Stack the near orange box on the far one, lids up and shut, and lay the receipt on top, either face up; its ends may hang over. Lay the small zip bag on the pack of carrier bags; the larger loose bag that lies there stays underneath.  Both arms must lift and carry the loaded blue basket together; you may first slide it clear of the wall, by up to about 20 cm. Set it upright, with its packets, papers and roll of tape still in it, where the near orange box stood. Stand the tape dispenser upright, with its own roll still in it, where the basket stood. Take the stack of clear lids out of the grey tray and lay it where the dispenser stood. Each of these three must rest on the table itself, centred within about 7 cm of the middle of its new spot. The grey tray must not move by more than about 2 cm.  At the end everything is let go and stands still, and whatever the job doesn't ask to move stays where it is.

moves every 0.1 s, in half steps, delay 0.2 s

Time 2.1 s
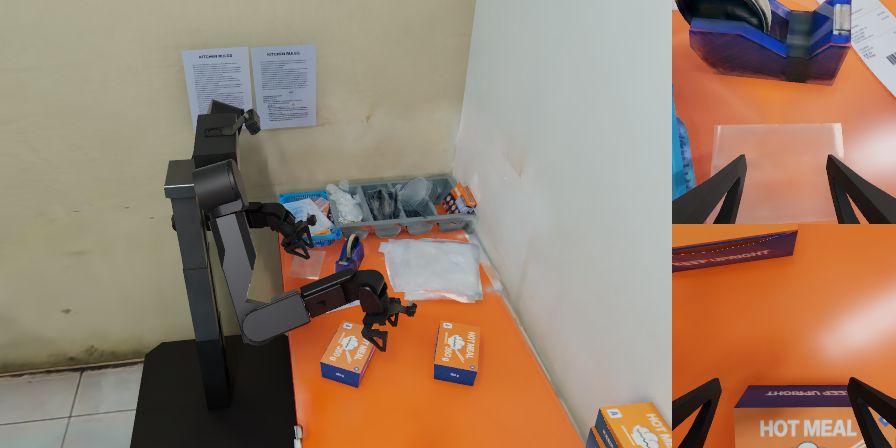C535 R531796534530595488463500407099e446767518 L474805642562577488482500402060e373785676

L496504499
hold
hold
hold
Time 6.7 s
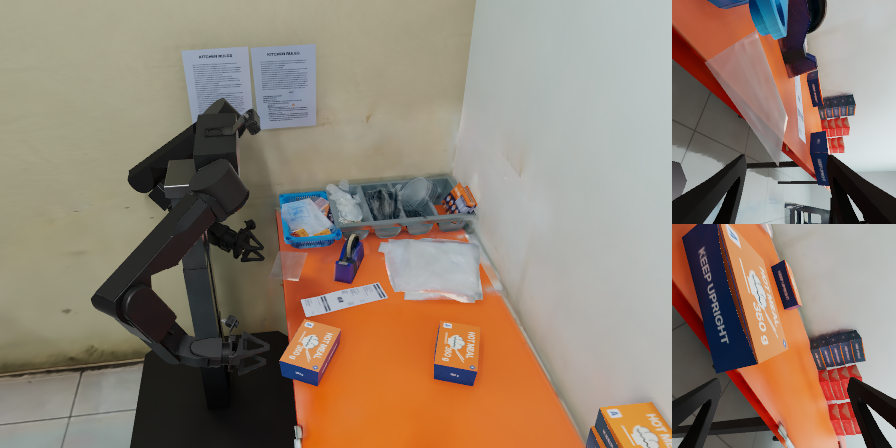C535 R450798521598513513517407468099e383728495 L434810647591517463506404472061e338756697

R498564486465470479500 L511534493472486496500
R496550487472478486500 L511526493478488497500
R498540488481488491500e494542527 L509518493484492498500
R493520495490494499500e485520520 L509510495492496499500
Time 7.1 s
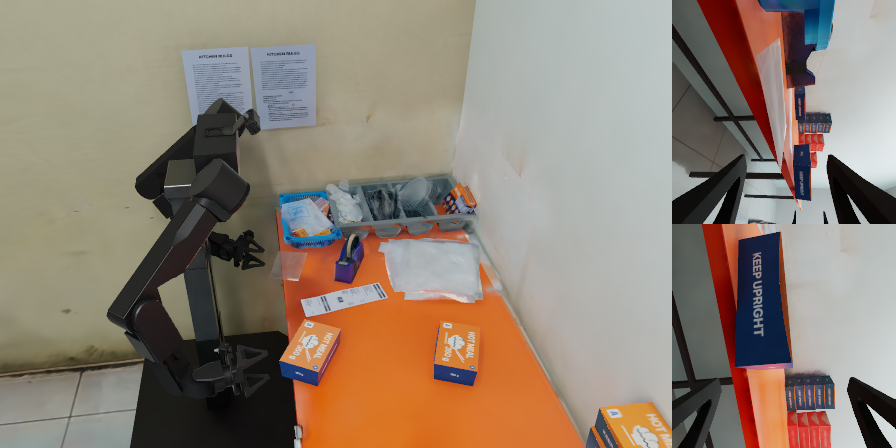C535 R450808520594500535503400494099e384742500 L434815648595507468505400493061e343762696

R498506488496506499500 L513502496
R501496492 L515496496
R501494490 L515494496
R501494490 L515494496
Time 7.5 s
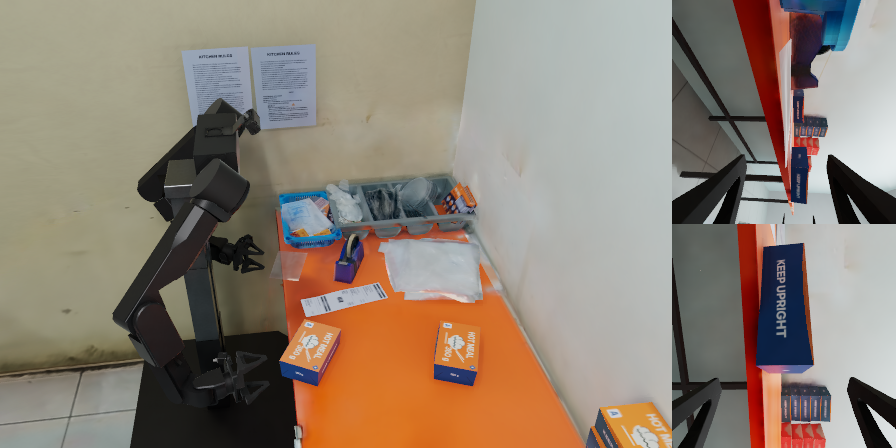C535 R449812521592501540501400499099e384747504 L434818648595506470505400497061e345764695

R501494490 L515494496
R501496494 L511496495
R501498496 L506498499
hold
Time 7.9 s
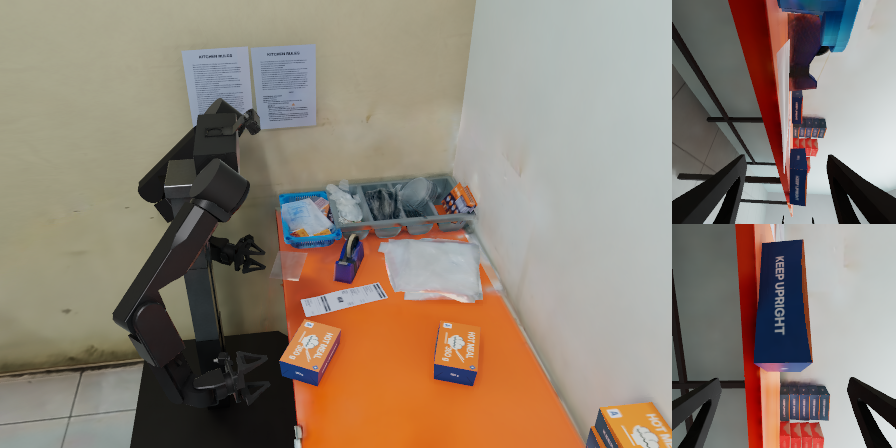C535 R449812520592500539500400500099e384747504 L435817647595505470504400497061e345765695

hold
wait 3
R515500508500498500500 L513500496
R530500516500496500500 L525500491
R554496532500490498500 L549498483
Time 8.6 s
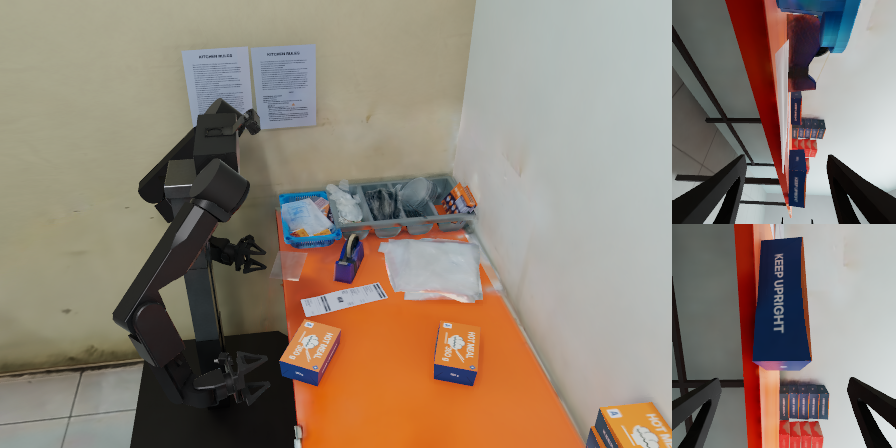C535 R450812520592501539501400500099e384747504 L436817647595505471504400498061e346765694

R581490541501488494500 L564496478
R578480535501490490500e527514498 L555492483
R553480525501492492500e516508498 L538488489
R522490513 L515492496
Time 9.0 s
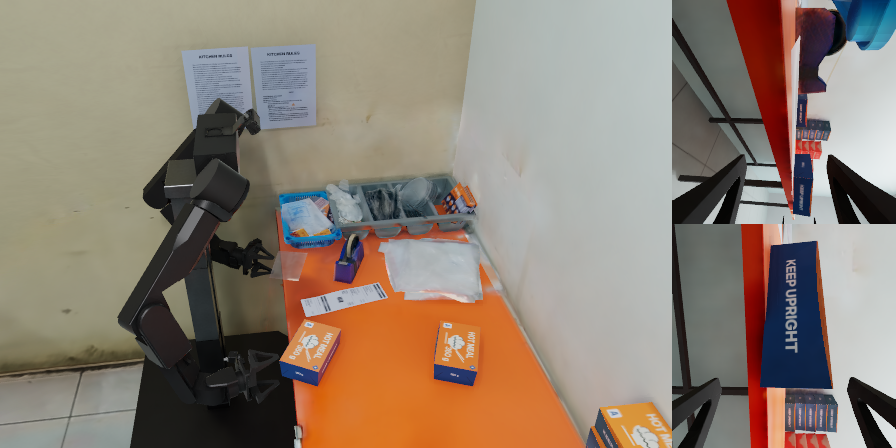C535 R458814525590503543503400501099e387748503 L444820644595507471506400497061e349769692

R511494510 L506492499
R511492508 L504492501
R509494507 L504492501
R509492507 L504492501
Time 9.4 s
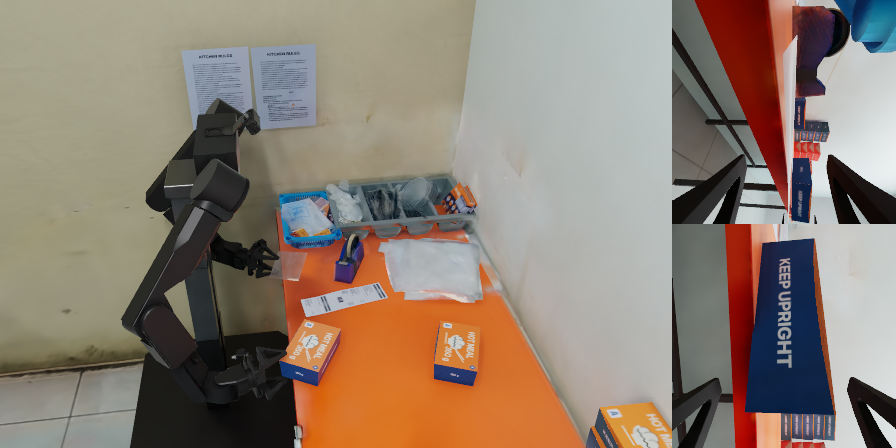C535 R461813526590502544502400501099e388749503 L447819643595506471506400497061e351771691

R509492507 L504492501
R507494507 L502494500
R505496505 L502496500
hold
hold
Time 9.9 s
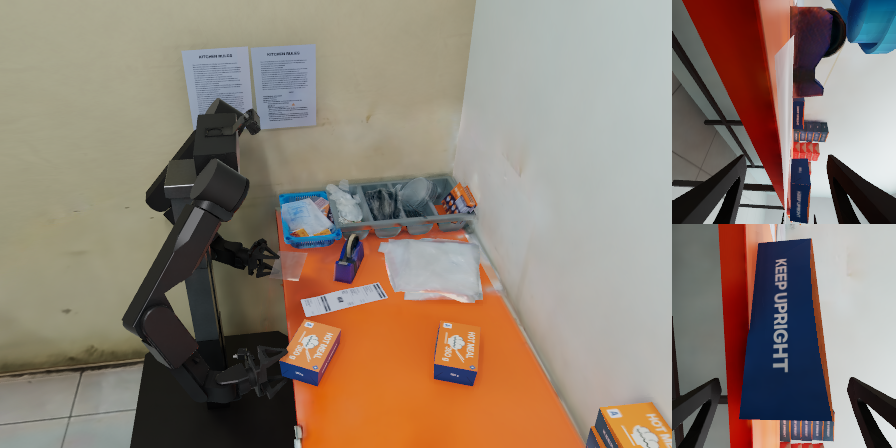C535 R462812527590501544501400500099e388749503 L447819643595505471505400498061e351771691

hold
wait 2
R498500500500500500494 L500500500500500500494
R498500500500500500494 L500500500500500500494
R498502500500500502488 L500500500500500500488
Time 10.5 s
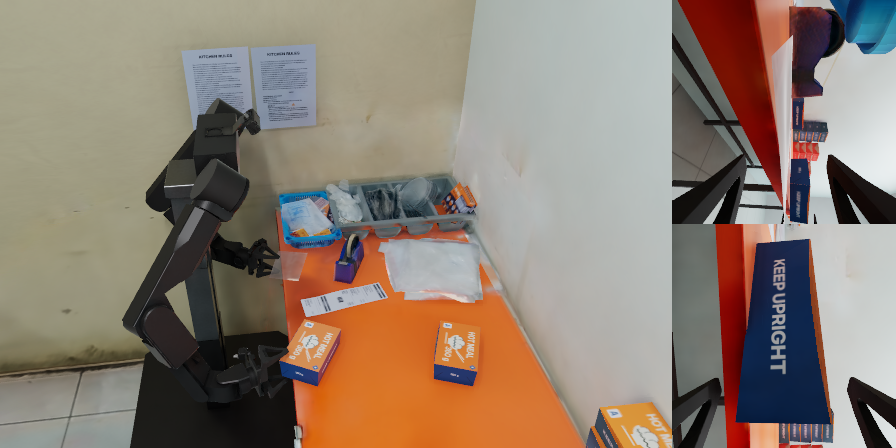C535 R463812527589500545500400500098e388749503 L447818643595505471505400498060e351771691

R500500500500500500488 L500500500500500500488
R498500500500500500488 L500500500500500500488
R498502500500500500488 L500500500500500500488
R498502500500500500488 L500500500500500500488
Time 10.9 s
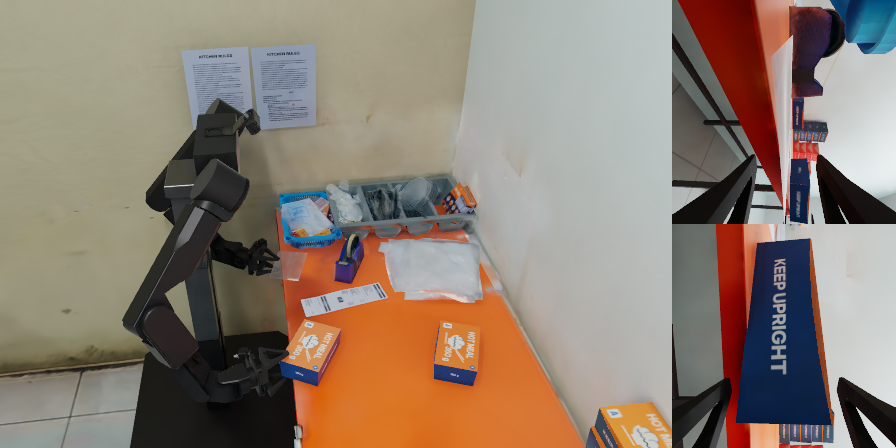C535 R463812527589501545501400500081e389749503 L447818643595505471505400498043e351771691

R498502500500500500488 L500500500500500500488
R498502500500500502488 L500500500500500500488
R498502500500500502488 L500500500500500500488
R498500500500500500488 L500500500500500500488
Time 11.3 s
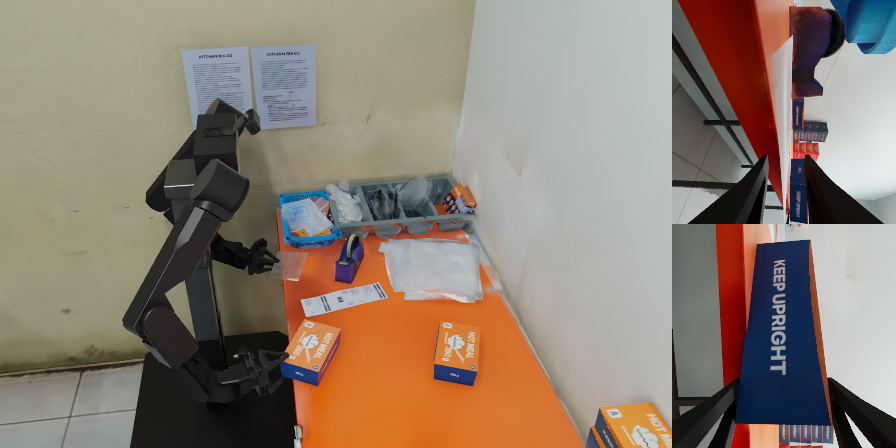C535 R463812527589501545500400500062e389749503 L447818643595505471505400498025e351771691

R498500500500500500488 L500500500500500500490
R498500500500500500494 L500500500500500500492
R498500500500500500494 L500500500500500500495
R498500500500500500494
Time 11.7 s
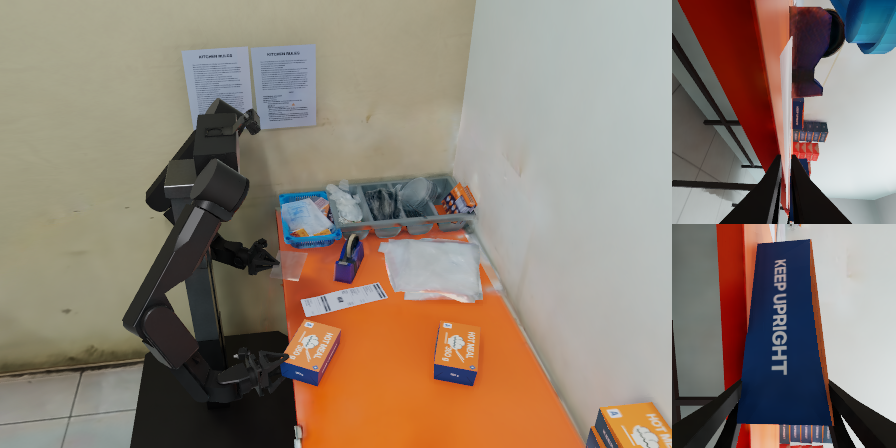C535 R463812527589501545501400500058e389749503 L447818643595505471505400498006e351771691

R500500500500500500504
hold
R498488500 L500478500500500502504
R498476500 L500454500501500504500
R504446501 L500408502503500506500
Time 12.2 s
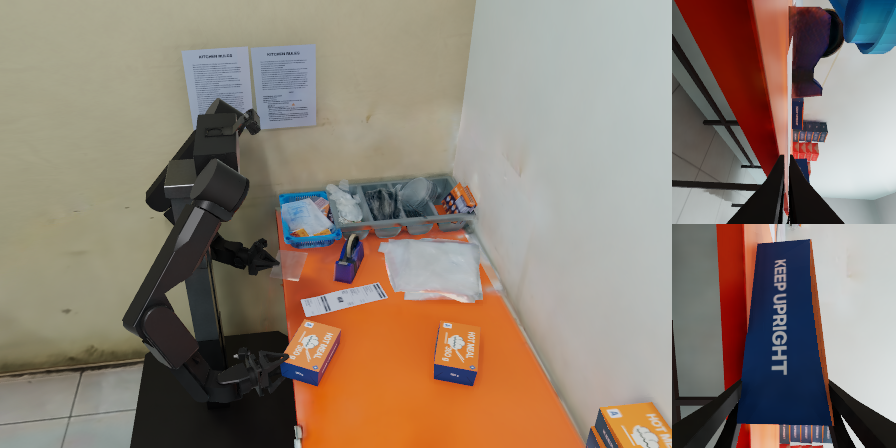C535 R463812527589501545501400500058e388748503 L448818643595506471505400498003e350770690

R506424501 L499378504503502508500
R546414500 L529354508503502505500
R582416505501498496500 L557354510505502505500
R610422507501496494500 L596366509505500505500
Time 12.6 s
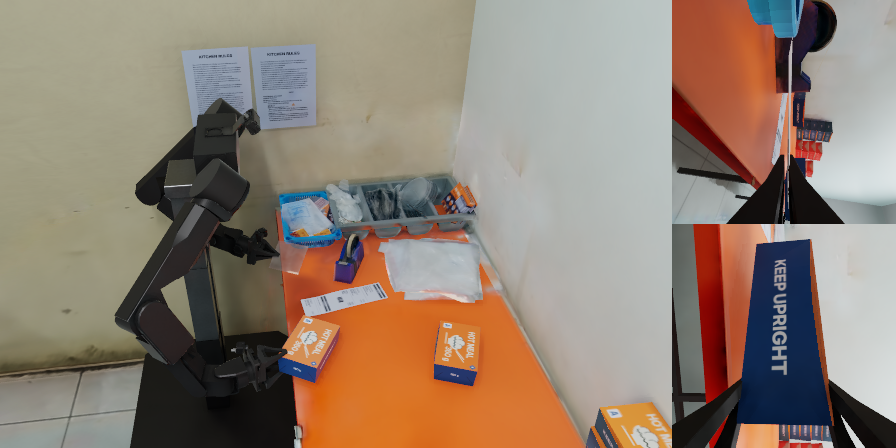C535 R463805526590505544505400501059e389740498 L449802641593518469518402495003e345766689

R624420509501494492500 L622380509504498503500
R628436506501498494500 L648390508504496499500
R634430506501498490500 L648402508506498501500
R634432506501498490500 L647418504504498503500
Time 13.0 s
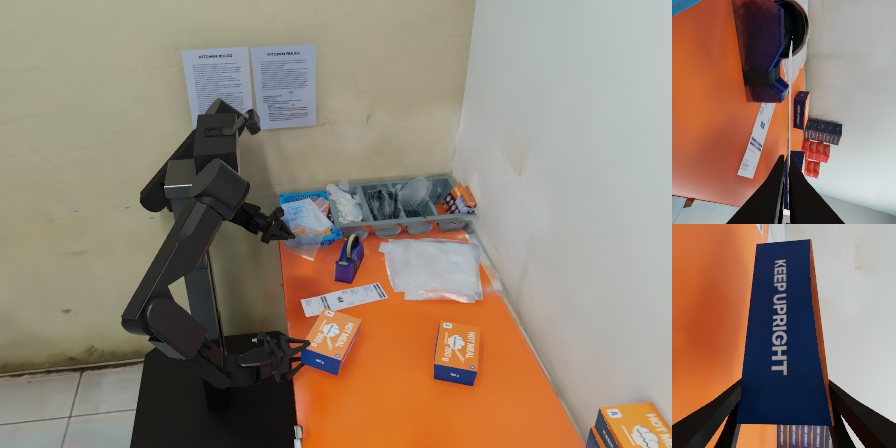C535 R480798526589509545509400502059e397734492 L465787640589530467529405491003e352772685

R630438506499496492500 L649432504504498503500
R626450507499496492500 L649456502505500505500
R624458505501498494500 L649478502507500509500e708518498
R624470497 L649510500508498515500e687496506
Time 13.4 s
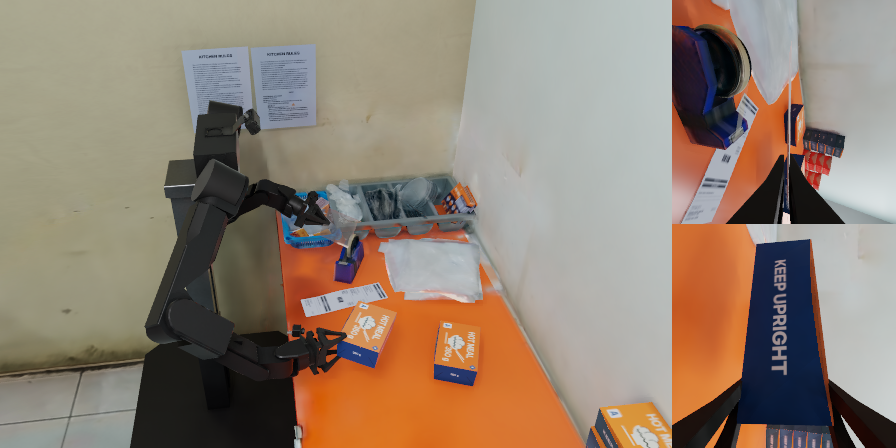C535 R504790525589509545509400503059e410734489 L494773640587536467534407488003e390789675

R623478489496502497500 L651520503508500517500
R625482487 L647532502507500519500
R624486491501502496500 L647536502505498519500
R622492493 L635554502504498517500
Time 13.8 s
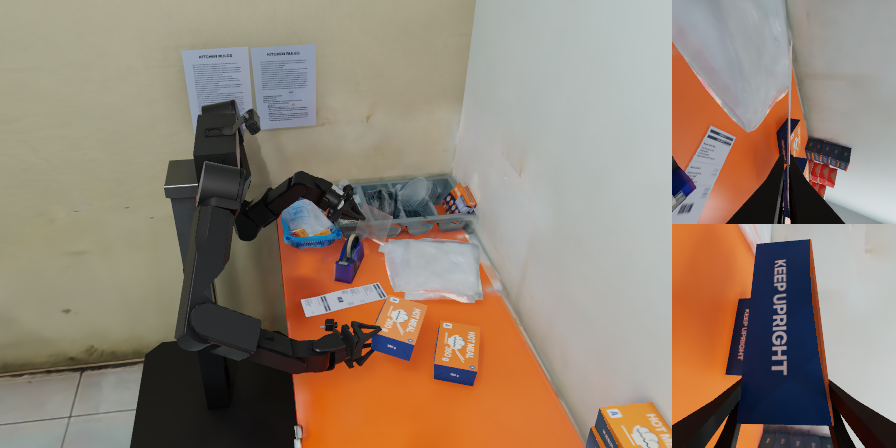C535 R526787527587511547510401505059e423739491 L522770640584543467540410483003e426789676

R620498492500504498500 L627568501502498514500
R620500490 L612590505502498514500
R625494489502506498500 L604598504502498514500
R602504492502506498500 L592600505500498512500
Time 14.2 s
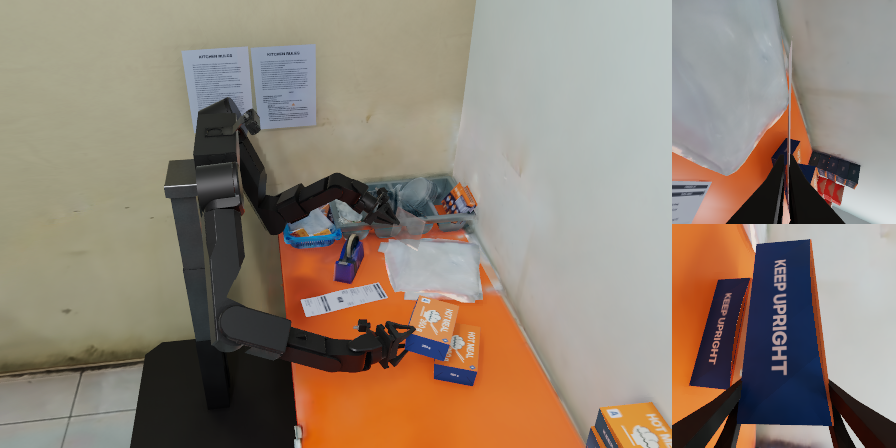C535 R548787526587512548511401506059e438746497 L549775639582548468543412480003e447781675

R575516494 L587600502500498512500e561460512
R539530493 L550594505500496512500e540472516
R521530497 L520584515507498511500
R510518499 L496568514503500508500
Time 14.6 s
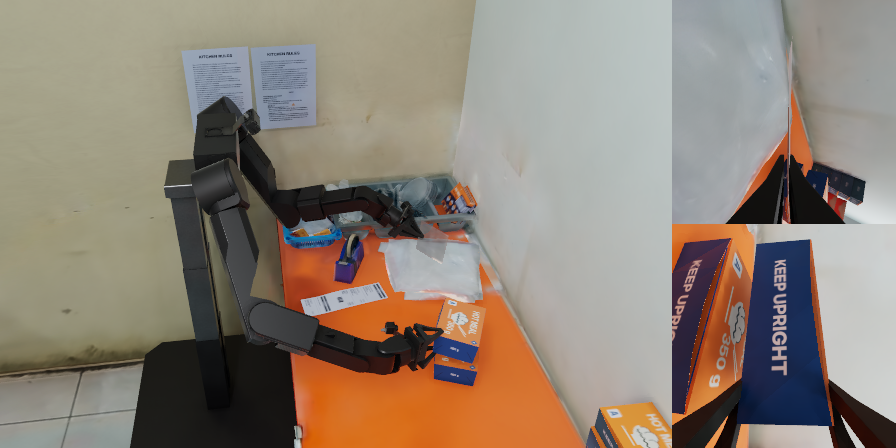C535 R565789525587512547510401507058e452750505 L568788637581549467545413482003e458775675

R512506504 L494556515503498506500
R511500508 L494536517
R509498507 L492530515501498506500e496502516
R509498507 L492526513e498502516
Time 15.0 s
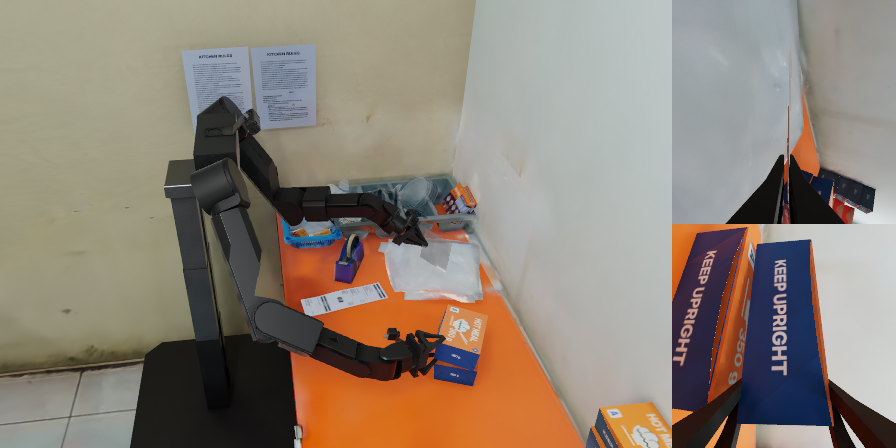C535 R565793524588512546510401507058e455752507 L571794637581550468546413481003e460773676

R509498507 L494526517505498505500
R509498507 L494522517
R507498507 L494520513
R503498506 L496516514
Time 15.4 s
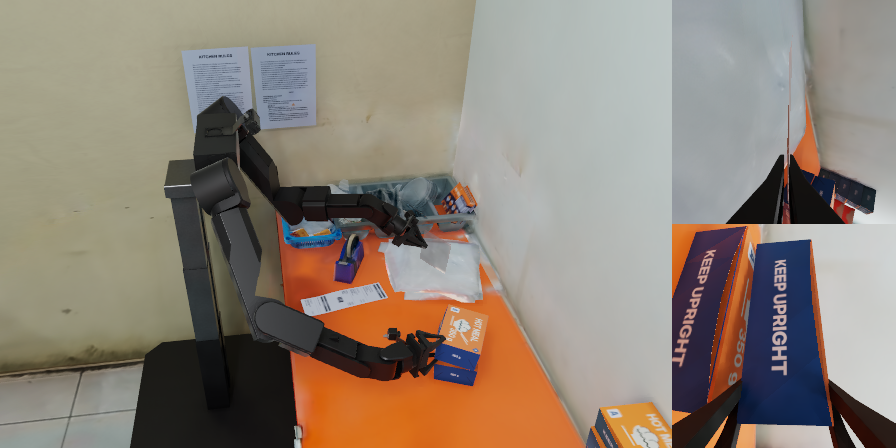C535 R566793524588512546510401506058e455752508 L570796637580550468547414482003e460773677

R502498502 L497514508
L495508503
L496506501
hold
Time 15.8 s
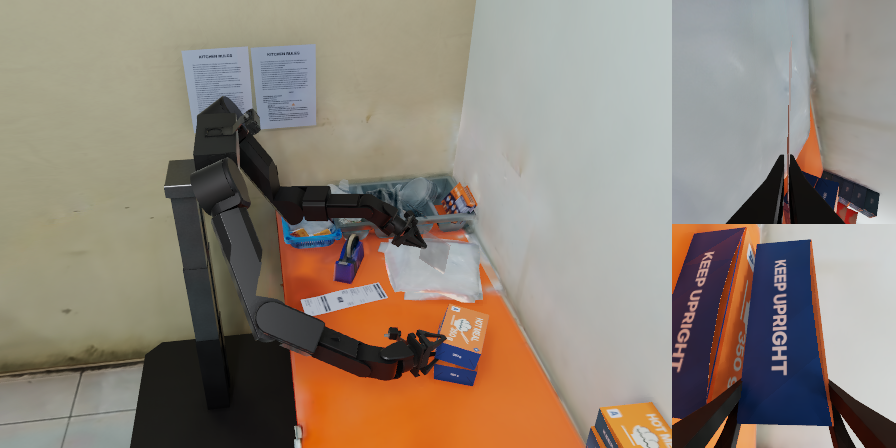C535 R566793525588512546510401506058e456753508 L570797639580552469548414482003e460773678

hold
hold
hold
hold
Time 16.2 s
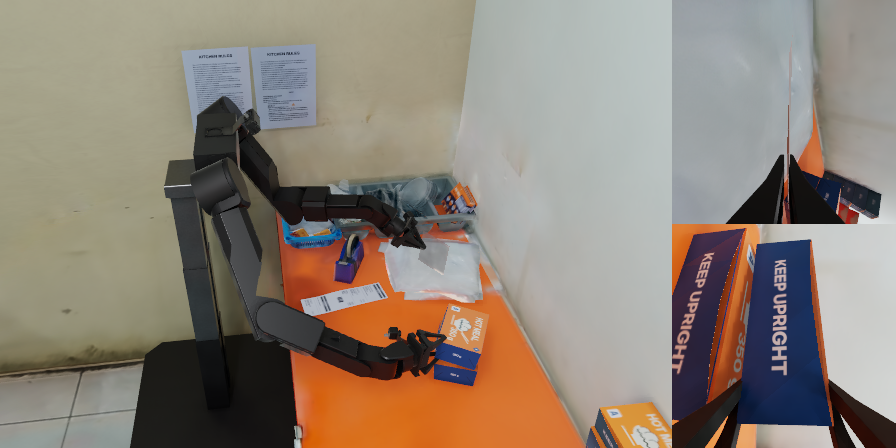C535 R566793525588512546510401506058e456753508 L569798639579552469549415482003e460774678

R504498503494500511540 L504502499502500502540
R508498503489500523540 L506506497503500508540
R507486511477494535531 L511508495506502515532
R501500510469494552511 L520502489508502517512
R466502495477494535500 L524496487507502519500
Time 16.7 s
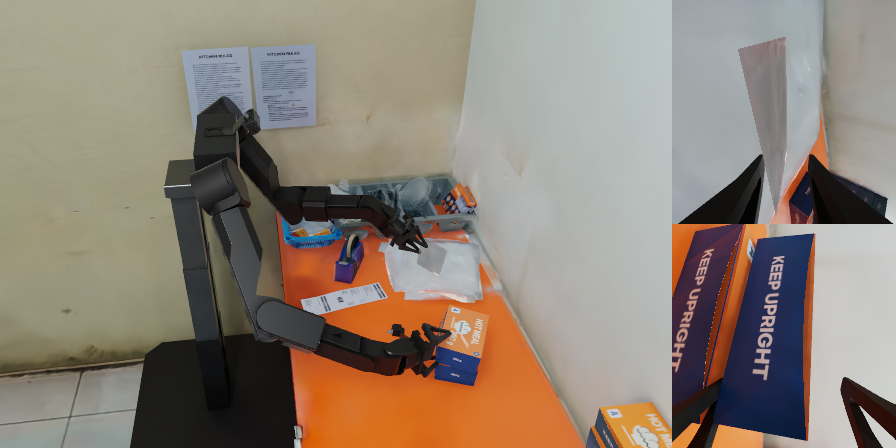C535 R569792525586527543525404510096e456749506 L569802640576558471555419480042e462772678

R437498475488494514500 L521500481509502521500e559446496
R415506460495498507500 L501498480506502517500e534466503
R410508453495500507500 L485494494505504511500
R412500512510516517500 L473490502
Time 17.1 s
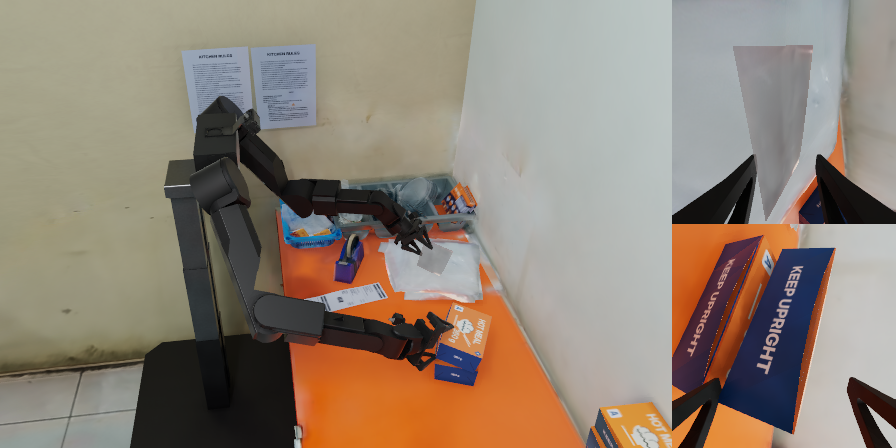C535 R565790524580543542539410519099e454741500 L571803640568569474564427476044e469766678

R412496567522532527500 L471484508
R410490625528526528500 L468476512499500492500
R413486633530528528500 L466470511497500490500
R420486628533530527500 L464450509493502481500e451534532
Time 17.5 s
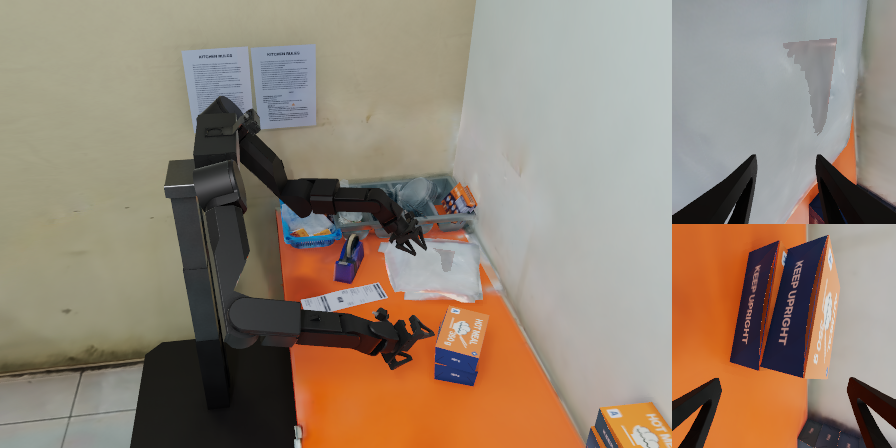C535 R550791525581551530553415499099e442738494 L566803641564573475568431474044e467767680

R416496638537530527500 L468434510488500472500e444536537
R413508633536532529500 L468426516489500466500
R413508629534532529500 L464426511487502466500
R416512626534532529500 L460428513486500468500
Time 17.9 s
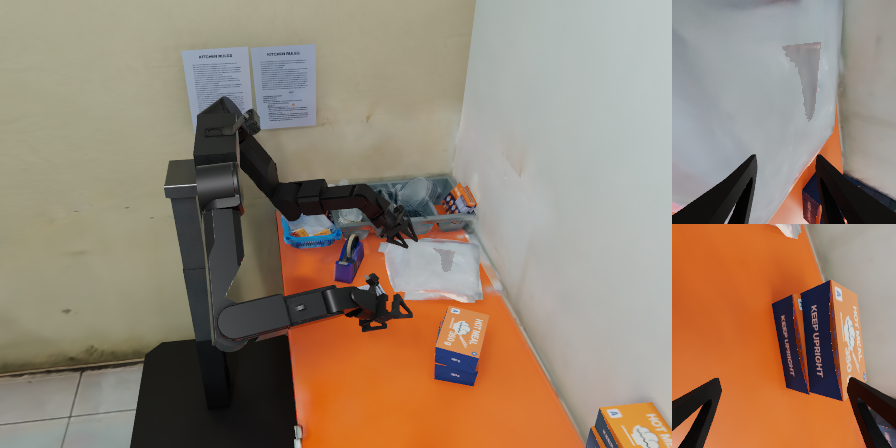C535 R537789546577562519564432463099e435747498 L559796644572563472559422477044e457774686

R416514626536534529500 L457430520488498470500
R412524625538536530500 L455432530488496472500
R412528629538534530500 L452436538489494476500
R407536631536532533500 L450444542491494479500
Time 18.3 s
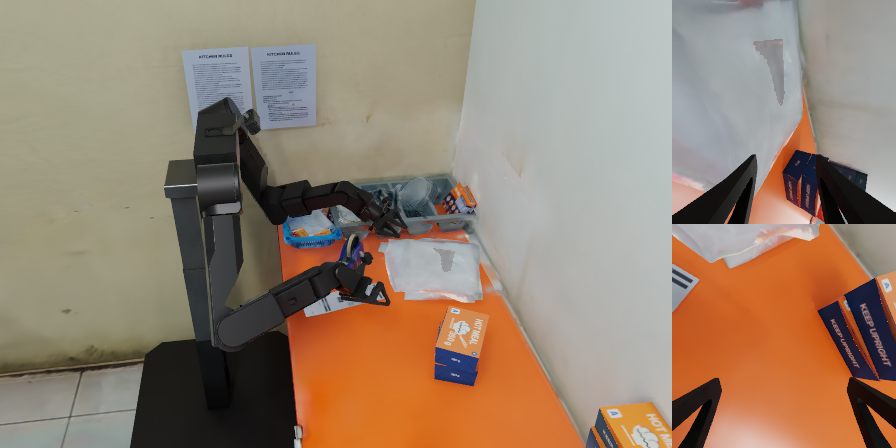C535 R524791567568572512558457431099e430766513 L550785646583546468542411482044e444781690

R410534629536534531500e444584646 L450446542491492479500
R418544614532528529500e435564634 L452454542492492483500
R421556602531524526500 L456458538494494485500
R448560551514512518500 L469462532496494487500
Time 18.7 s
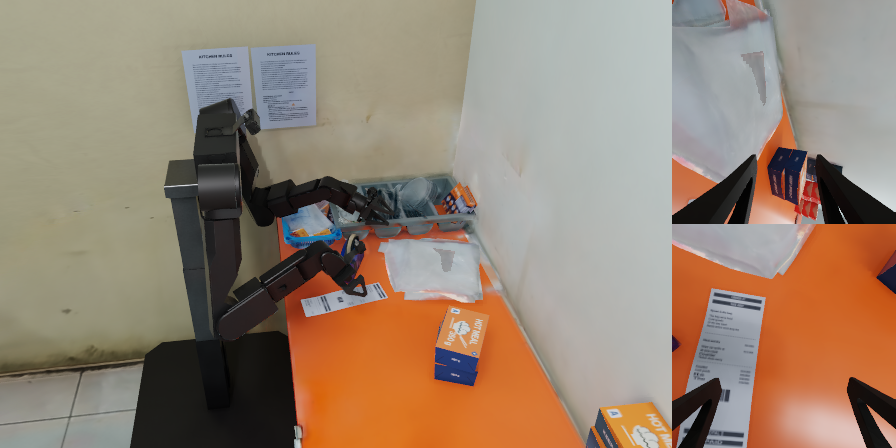C535 R510796590557581514540487409099e423783537 L540777653589533469531406488044e432785694

R468562524505500511500 L478470525495496491500
R479550503497498508500 L490480513495498493500
R476536499497496510500 L497486510e493504491
R478522501497496508500 L499492506
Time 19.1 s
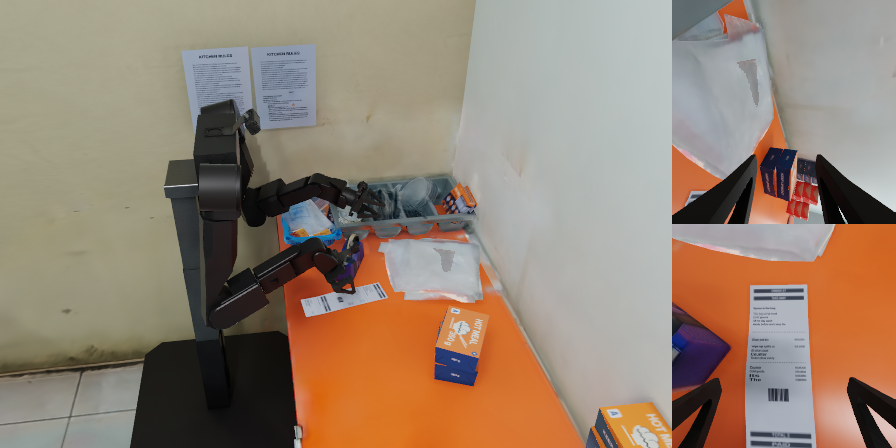C535 R505803599553583518531500405099e416788551 L534773658592527471525404491044e425786696

R480520501497496506500 L501490506
R482520502497496506500 L502488502
R480520499497496506500 L501488504
R484516500 L502492500
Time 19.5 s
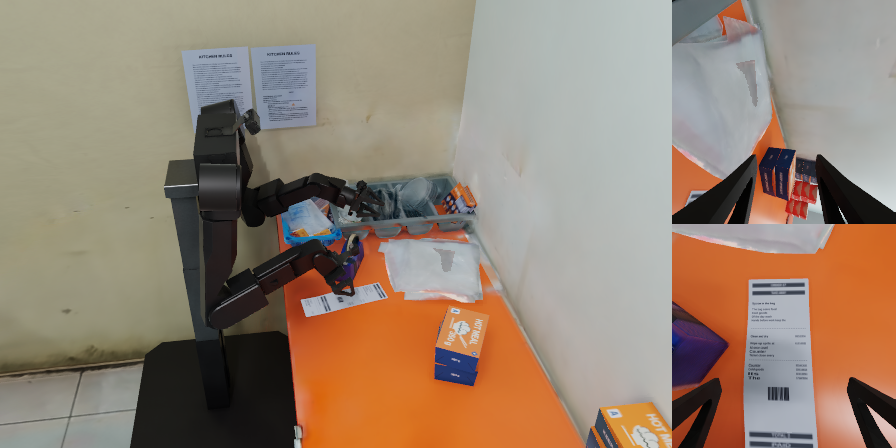C535 R504804600552583518532501405099e416788550 L534773659592526471525403492044e424787696

R490510497 L502496498
R496506497
R498504498
hold
